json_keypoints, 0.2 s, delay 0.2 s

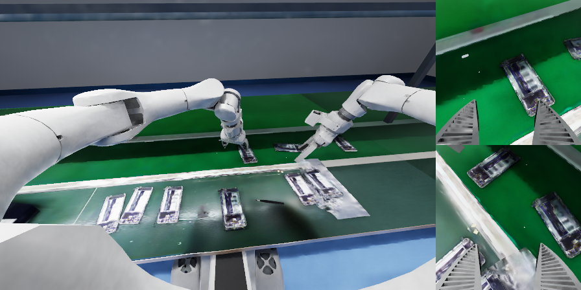R 366 -352 80, 20 32 -92, 85 -53 0, 100. L 408 -45 85, 47 -15 -87, -30 -95 0, 99. Base. Camera -235 26 572, 81 2 -59, 2 -100 -1
{"right": {"points": [341.4, -390.9, 190.6, 315.2, -320.0, 79.7, 416.7, -383.9, 79.7]}, "left": {"points": [351.2, -27.0, 189.2, 389.9, -101.9, 84.9, 425.6, 12.0, 84.7]}, "base": [0.0, 0.0, 0.000]}

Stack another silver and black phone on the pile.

{"right": {"points": [341.4, -391.0, 190.8, 314.8, -320.0, 79.9, 416.9, -384.2, 79.9]}, "left": {"points": [351.3, -27.0, 189.2, 389.8, -102.5, 85.0, 425.8, 12.4, 84.7]}, "base": [-2.1, -19.8, 0.035]}
